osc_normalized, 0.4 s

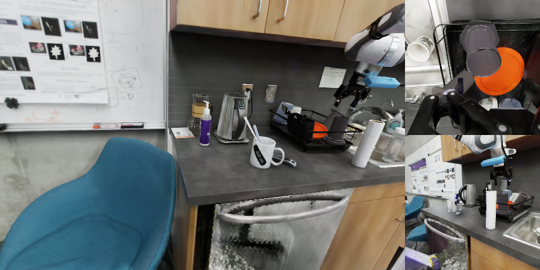R 471 -496 227, 23 -11 -97, 43 90 0, 88. Camera 109 584 408, 75 -55 -38, -57 -82 7

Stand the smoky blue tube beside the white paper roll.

[-0.003, -0.024, -0.220, 0.000, 0.000, 0.000, -0.99]
